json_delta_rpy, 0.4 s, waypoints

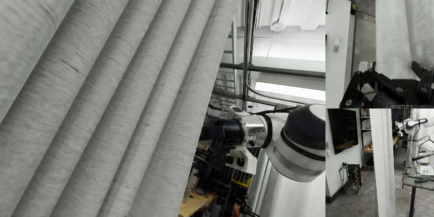R 466 80 498, 72 50 -47, -58 82 -2, 87. Camera 231 449 456, 64 -74 21, -74 -53 41

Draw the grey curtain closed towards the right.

{"arm": {"position": {"x": 8.0, "y": -4.8, "z": 5.4}, "rotation": {"roll": 1.0, "pitch": 0.5, "yaw": -3.4}, "grip": 0.39}}
